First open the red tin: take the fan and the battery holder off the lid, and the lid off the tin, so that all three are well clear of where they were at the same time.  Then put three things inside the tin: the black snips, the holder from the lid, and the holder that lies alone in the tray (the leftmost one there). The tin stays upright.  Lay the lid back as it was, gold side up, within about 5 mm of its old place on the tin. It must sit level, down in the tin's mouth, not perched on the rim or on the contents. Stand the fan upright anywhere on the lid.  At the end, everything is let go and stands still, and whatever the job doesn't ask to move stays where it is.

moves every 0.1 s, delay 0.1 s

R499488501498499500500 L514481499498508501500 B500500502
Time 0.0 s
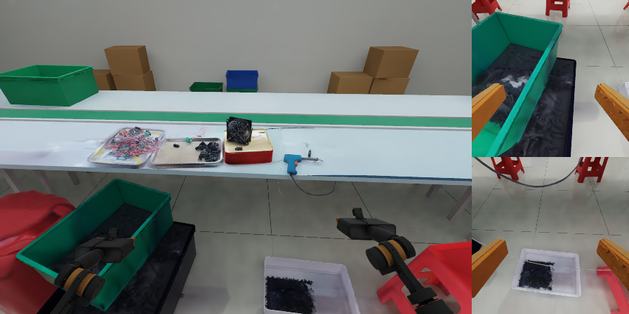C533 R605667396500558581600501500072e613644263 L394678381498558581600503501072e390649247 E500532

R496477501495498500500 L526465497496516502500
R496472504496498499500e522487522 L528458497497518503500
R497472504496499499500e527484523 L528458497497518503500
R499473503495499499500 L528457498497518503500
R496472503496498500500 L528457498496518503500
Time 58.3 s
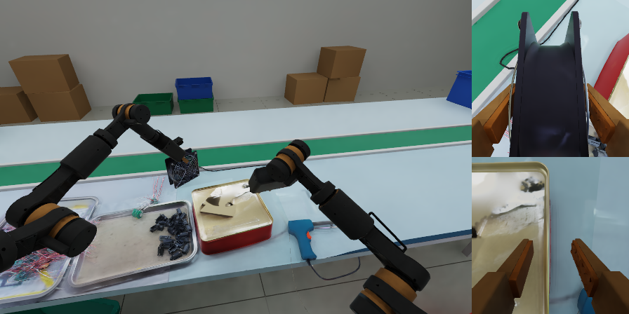C534 R526626393484586549596501528035e578606307 L449615428539582542573500432046e403582327 E500532

R544471493500500500531e534498509 L518467484501517500490
R545471493500500500520 L520471482501518500490
R543471493501500500508 L520469482501517500490
R525484497 L512482490500510500490
R506496500 L503494499
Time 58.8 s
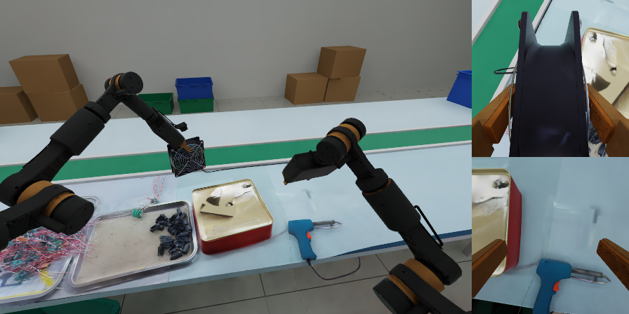C534 R549612389485586549596501528072e592605310 L458599420549582530552500414046e404571329 E500532

hold
hold
hold
L506502497e500505499
L523508485501504500490e503517498
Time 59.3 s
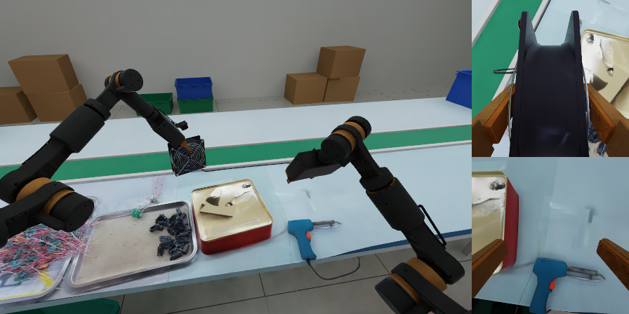C534 R550611389485586549596501528072e593605310 L458598419550582529551500414046e405571329 E500532

L542516470501509501490e507529495
L556522456500511501490e509536493
L559523446499512500490e509538490
L550520448499511499490e508534490
L531513464500508499490e504522493
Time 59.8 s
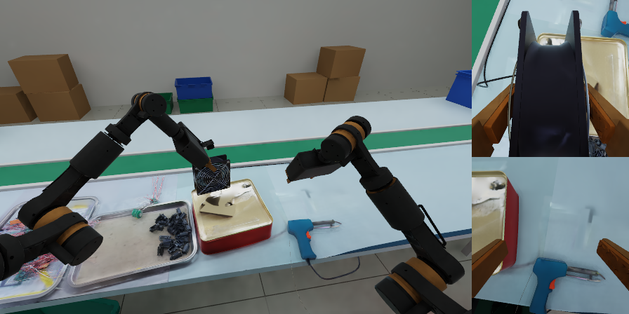C534 R550615388484586549596501529072e594609310 L483611397554582521536501407046e409588324 E500532

L511506486500503499490e501509497
L501502498
hold
hold
hold
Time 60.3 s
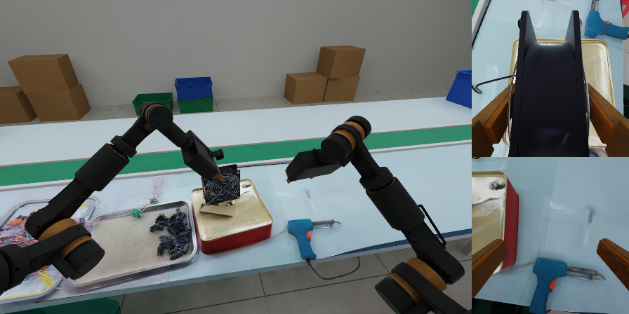C534 R550615388484586549596501529072e594609310 L488613390556581518531500405046e410594322 E500532

L500506500
L500512500
L500511500
L500510500
L500512500
L500508499499500501522
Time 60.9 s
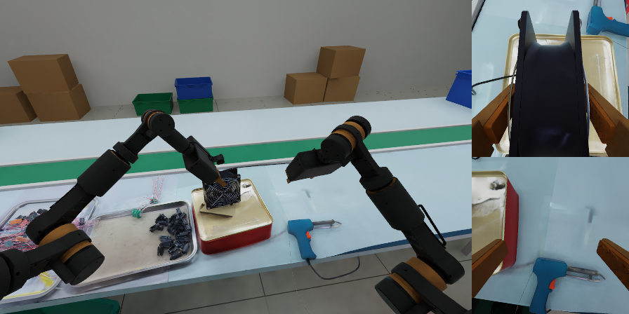C534 R550615388484586549596501529072e594609310 L489618390556581518531500405046e409596321 E500532

L499502499500500501522
L500500500500501500518
L500501500500500500507
hold
hold
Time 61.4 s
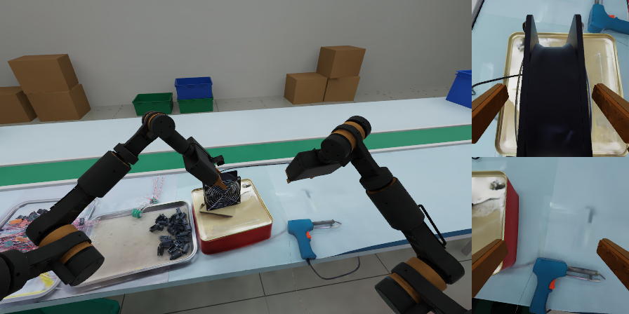C534 R550615388484586549596501529072e594609310 L489618390556581519531500405067e409596321 E500532

hold
L500477500
L500455500
L486457491
L472469478
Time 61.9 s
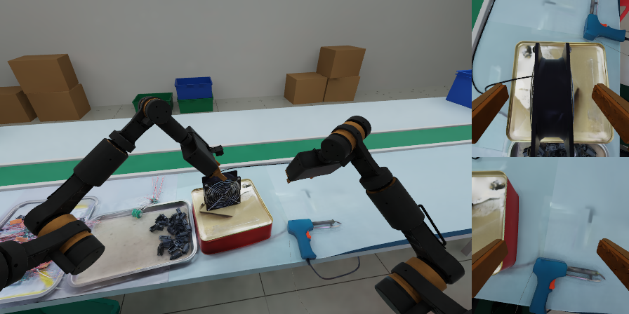C534 R550615388484586549596501529072e594609310 L487607389556581518531500405067e409591323 E500532

L468474475
L469474475
L468474476
L468474476
L482485487e495501499
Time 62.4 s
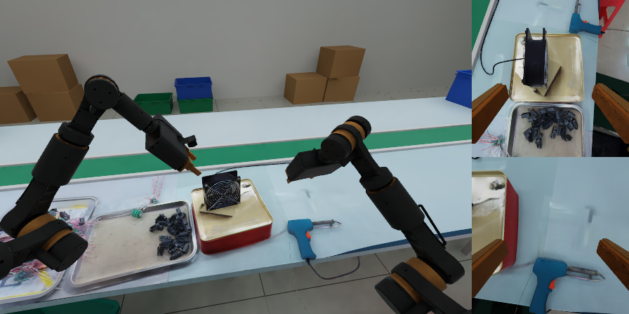C534 R550615388484586549596501529072e594609310 L470593375555581518531500405067e399592323 E500532

L496497499e503502499
hold
hold
hold
hold
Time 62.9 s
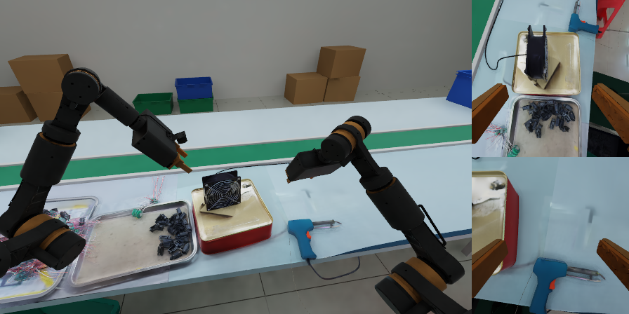C534 R550615388484586549596501529072e594609310 L467590374556581519532501405067e397592323 E500532

hold
hold
hold
hold
hold
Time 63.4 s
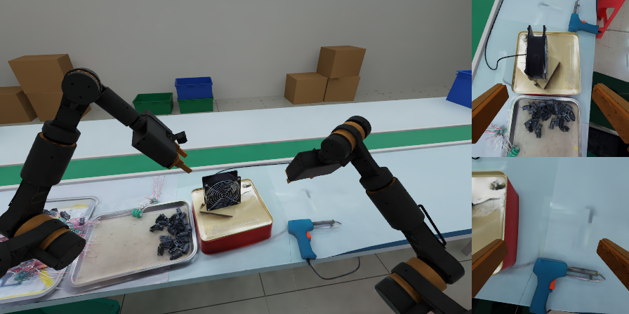C534 R550615388484586549596501529072e594609310 L467590374556581519532500405067e397592323 E500532

hold
hold
hold
hold
hold
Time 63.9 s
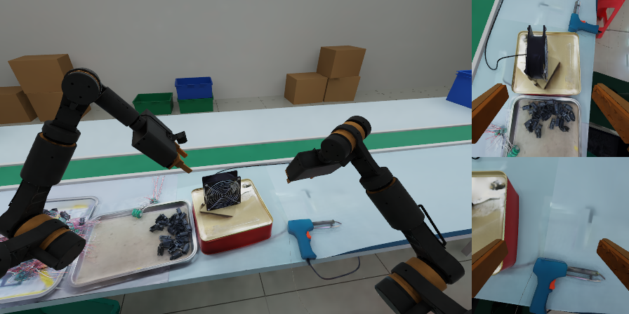C534 R550615388484586549596501529072e594609310 L467590374556581519532500405067e397592323 E500532

done
